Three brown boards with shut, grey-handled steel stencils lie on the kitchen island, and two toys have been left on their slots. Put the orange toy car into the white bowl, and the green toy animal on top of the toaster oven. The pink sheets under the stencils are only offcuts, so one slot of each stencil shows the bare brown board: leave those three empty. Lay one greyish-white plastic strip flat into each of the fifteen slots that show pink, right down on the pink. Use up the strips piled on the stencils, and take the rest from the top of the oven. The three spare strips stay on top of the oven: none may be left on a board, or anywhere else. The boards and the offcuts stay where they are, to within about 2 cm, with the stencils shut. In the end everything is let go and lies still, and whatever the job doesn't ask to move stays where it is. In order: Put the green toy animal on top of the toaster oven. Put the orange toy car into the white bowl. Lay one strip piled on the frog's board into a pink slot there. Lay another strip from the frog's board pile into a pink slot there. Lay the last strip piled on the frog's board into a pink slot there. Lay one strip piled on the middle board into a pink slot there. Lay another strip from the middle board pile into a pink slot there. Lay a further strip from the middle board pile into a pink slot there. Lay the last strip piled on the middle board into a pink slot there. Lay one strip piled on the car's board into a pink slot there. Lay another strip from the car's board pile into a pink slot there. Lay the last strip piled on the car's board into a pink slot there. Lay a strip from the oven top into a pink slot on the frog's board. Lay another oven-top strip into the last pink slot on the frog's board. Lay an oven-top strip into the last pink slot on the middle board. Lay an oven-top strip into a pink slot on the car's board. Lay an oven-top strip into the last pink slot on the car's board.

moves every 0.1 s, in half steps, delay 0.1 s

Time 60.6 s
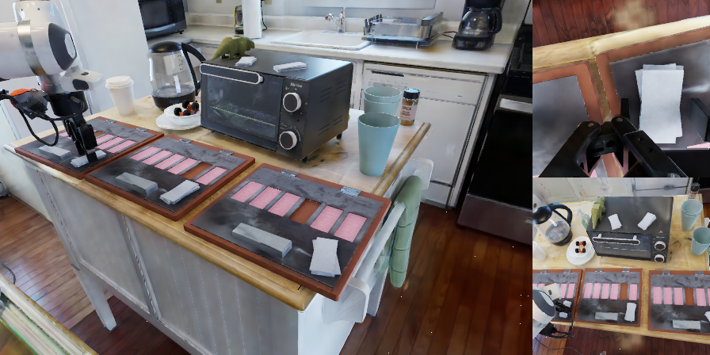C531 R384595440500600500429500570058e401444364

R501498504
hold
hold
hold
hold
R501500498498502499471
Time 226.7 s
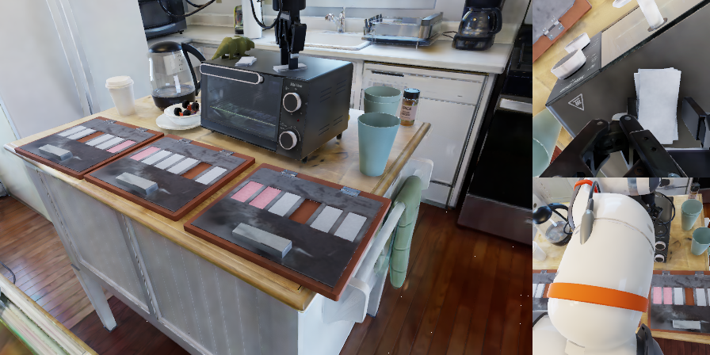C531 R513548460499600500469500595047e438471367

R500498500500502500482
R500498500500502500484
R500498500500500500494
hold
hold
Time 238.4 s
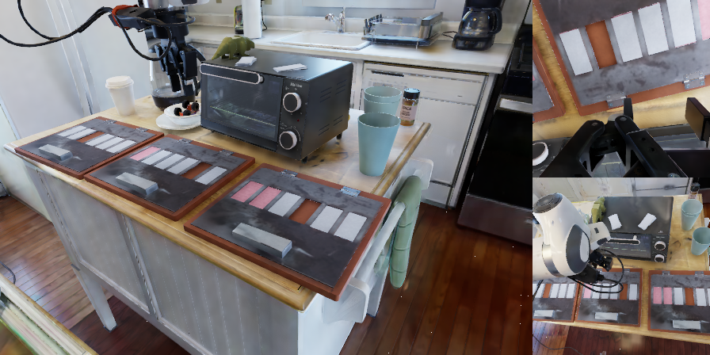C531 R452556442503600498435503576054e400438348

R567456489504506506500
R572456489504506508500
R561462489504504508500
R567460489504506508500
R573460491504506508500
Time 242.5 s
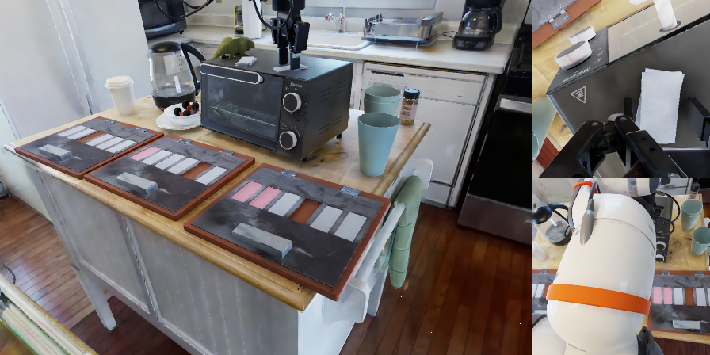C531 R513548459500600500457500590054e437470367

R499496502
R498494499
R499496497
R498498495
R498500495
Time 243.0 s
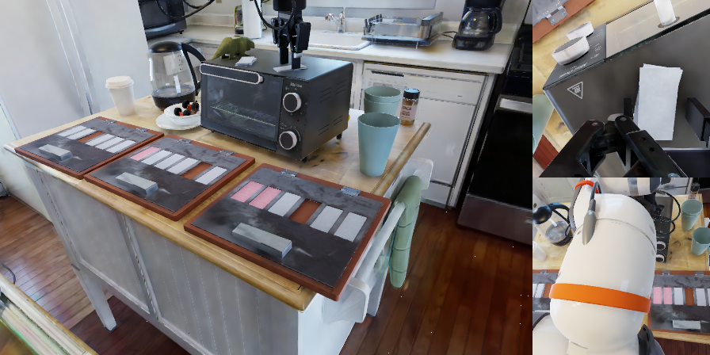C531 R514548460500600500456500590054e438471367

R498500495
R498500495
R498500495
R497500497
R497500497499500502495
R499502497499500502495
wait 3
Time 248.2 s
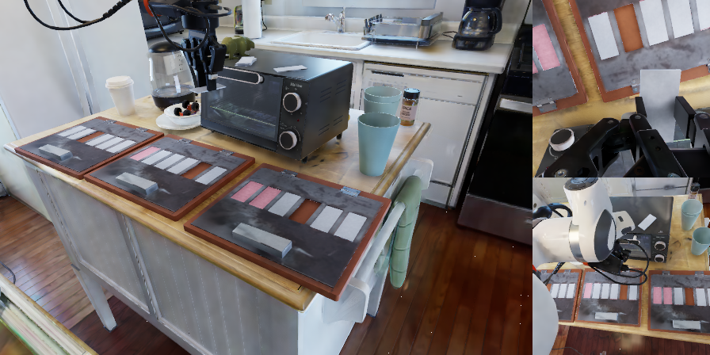C531 R464554438497600498433499575033e407440347

R421540509504482493490
R422540511504482493490
R422540511504482493490
R422538511503482492490
R423538514503482492490
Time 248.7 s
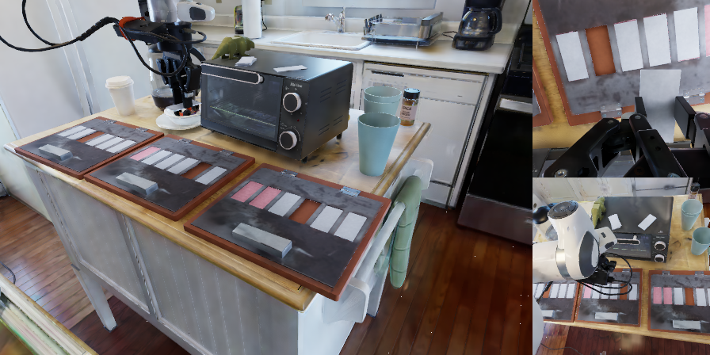C531 R449564440496600499426498567033e404439349

R425540516503482491490
R426542517503482491490
R426546519503484491490
R425550523503484492490
R426554525504488493490
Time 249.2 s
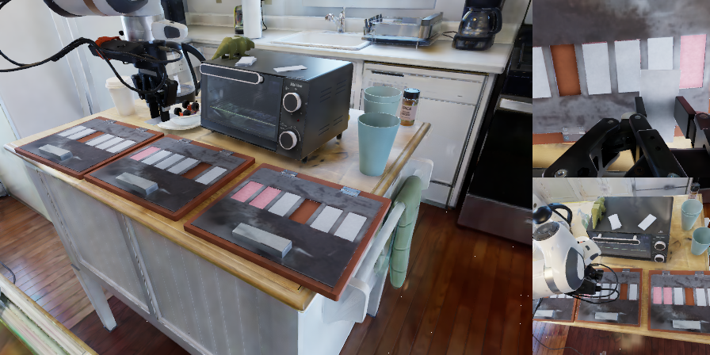C531 R433572442497600498419499559033e403440351

R427558528504492495490
R436562527506496496490
R447562524506498496490
R463554521506500496490
R479550518
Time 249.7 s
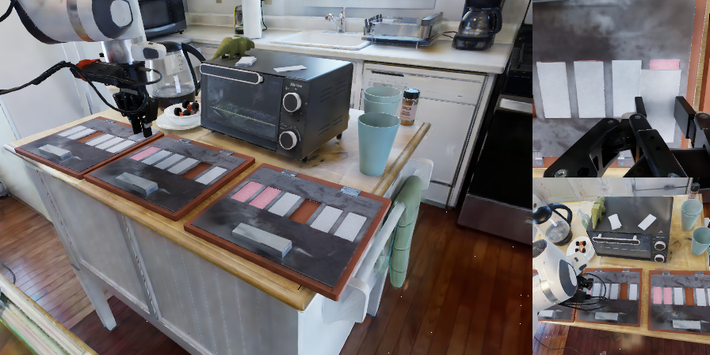C531 R420583444498600498416500555033e407442356

R490542518
R496536518
R498530518
R498522518
R499516521
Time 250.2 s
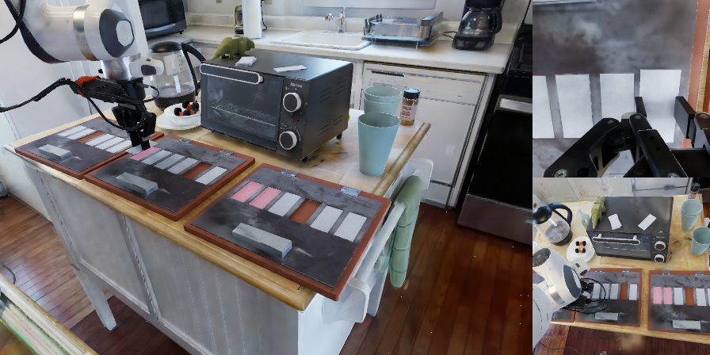C531 R418591444498600498416500555033e411446360

R501514522506500496490
R501514522506500496490
R503516522506500496490
R503512522
R503506522
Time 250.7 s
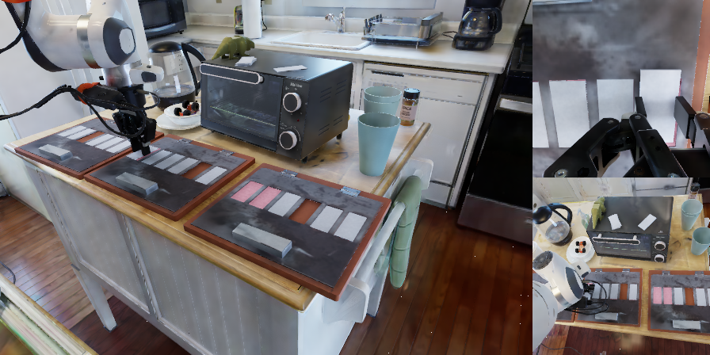C531 R417595444498600498417500555033e412447362

R502500524
R504496525504498495490
R504496525504498495490
R504496525504500495490
R502498520
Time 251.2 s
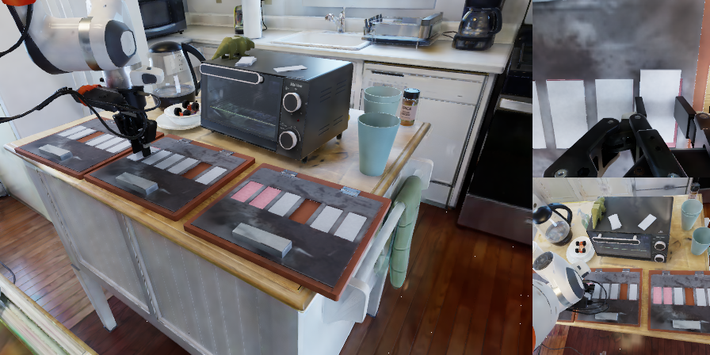C531 R417595444499600498416500555033e413448363

R502498513
R500500506
hold
hold
hold
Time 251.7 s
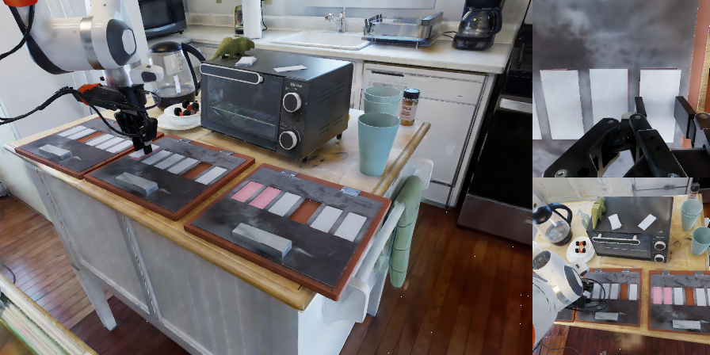C531 R418595447500600500417500555033e413449363

hold
hold
R501502498500498500490
R501504498
R501504498
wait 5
R500502500500498500514
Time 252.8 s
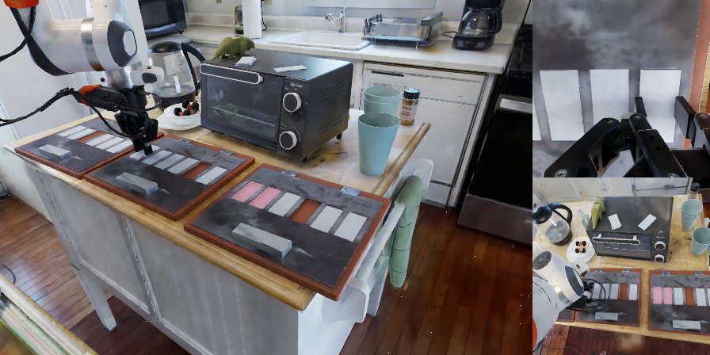C531 R418596447500600500416500555033e413449364

R498502499500498500511
R498502499500498500511
R498502499500498500506
hold
hold
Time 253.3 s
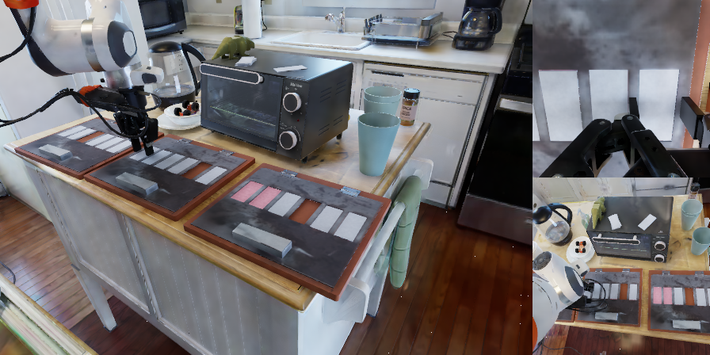C531 R417596447500600500416501554044e413449364

hold
R501484498500500500509
R503470499500500500509
R516432495500502500507
R532394492499504502500
R561376481498510499500
R584374470496516499500
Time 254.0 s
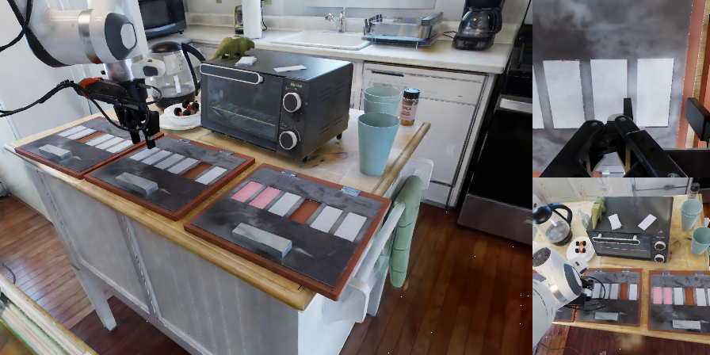C531 R419590448499600501417498555054e411447361

R595390463496520499500
R594406460496522501500
R589416461496522501500
R586422464495522502500
R583424467495522502500
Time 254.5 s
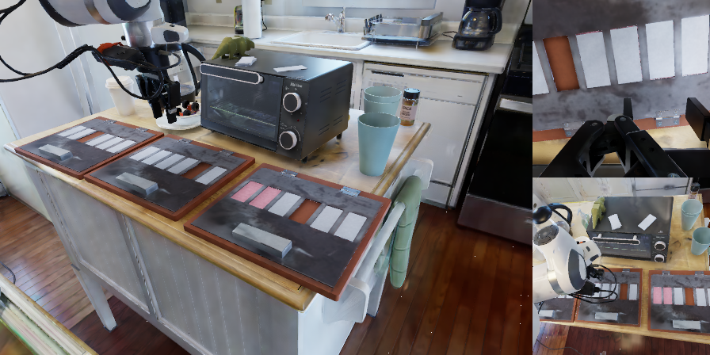C531 R438572444501600502425500566054e404440351

R585422468497522503500
R587422468496524505500
R587422468496524505500
R586422470496524505500
R586424472498522506500
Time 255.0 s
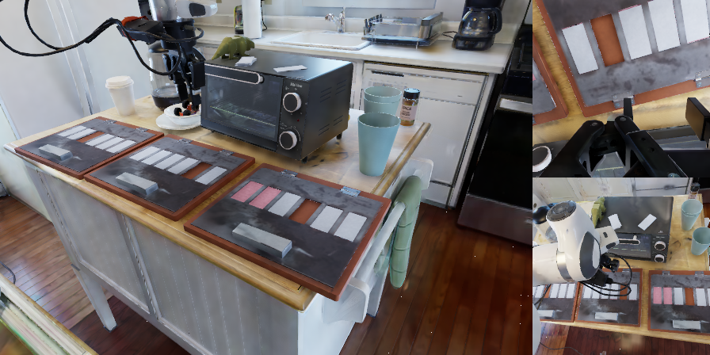C531 R457560440503600501435501576054e403439348

R583424473498522506500
R583426473497524508500
R580432481497524508500
R577438490499524508500
R556456498499520508500
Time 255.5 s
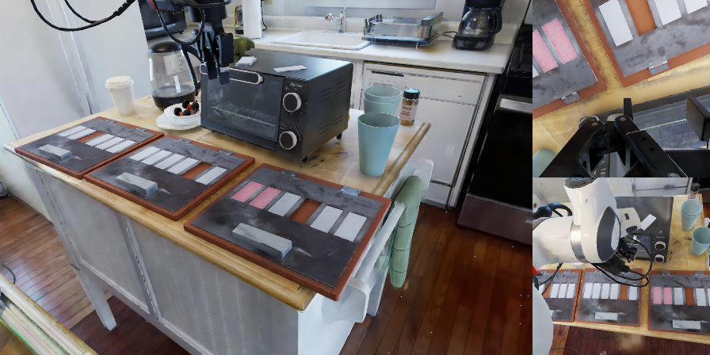C531 R475548436504600500446502584054e405439346

R556468511499520510500
R562474521499522510500
R550482519499518508500
R559488531497520508500
R563492538497522508500
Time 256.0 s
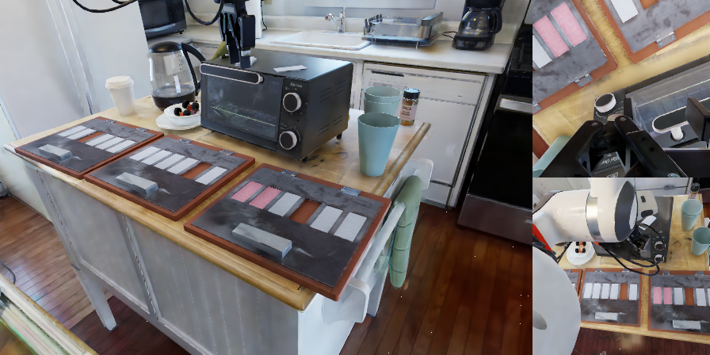C531 R487541438503600501455500589054e412442347

R570494554497526508500
R574498563497526508500
R575502570497524508500
R577506573497522508500
R575510570497516508500
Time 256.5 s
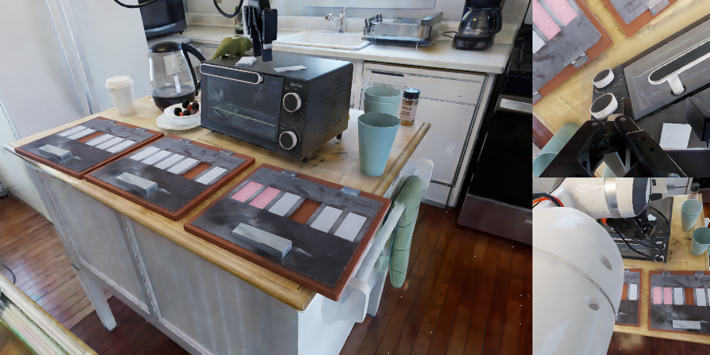C531 R499540446503600501467500594054e423450353

R569512564497512508500
R558512552497508508500
R547518541498506506500
R536522529498506506500
R527522520498506506500
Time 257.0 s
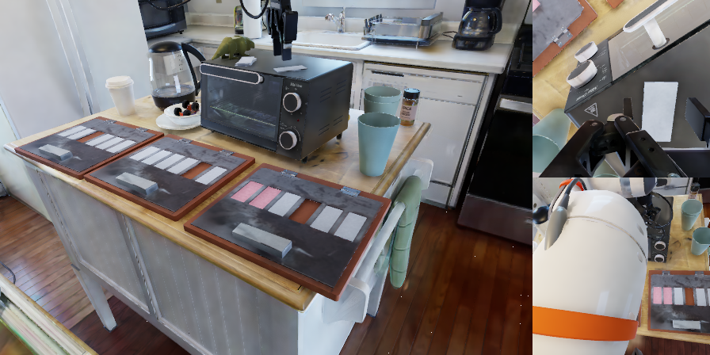C531 R509542456502600501470500595054e433461362

R521520513496506505500
R516516508496506505500
R513510505496506505500
R508512501498506506500
R506512496498504506500
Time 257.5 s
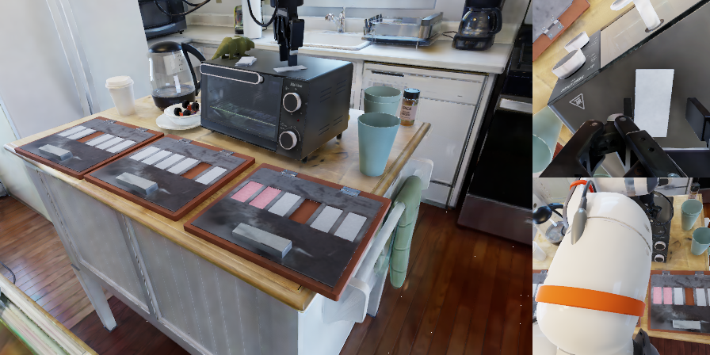C531 R513546460502600501470500596054e436468366

R503516492496504505500
R503512492497504503500
R503508492497504503500
R503502492
R503500492
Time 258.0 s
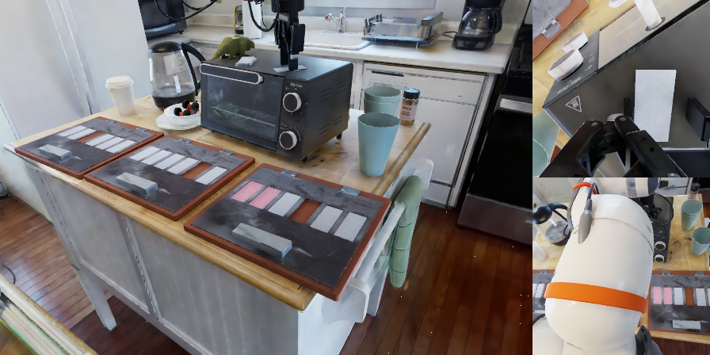C531 R513548460501600500470500596054e437470367

R503498492
R503498492
R502500494
R499500496
hold
hold
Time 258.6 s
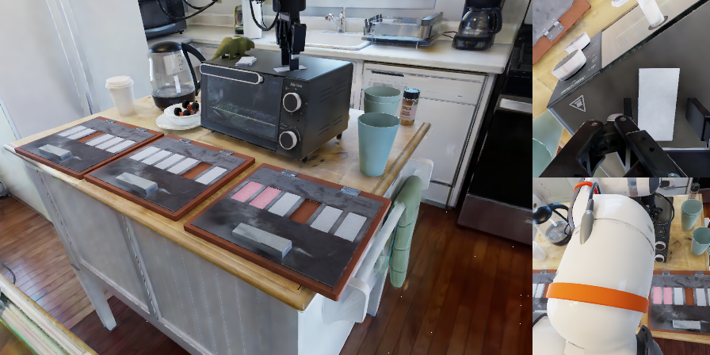C531 R514548459500600500472501596054e437470367

hold
hold
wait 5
R501502498502500501494
R501504498502500501494
R501504498
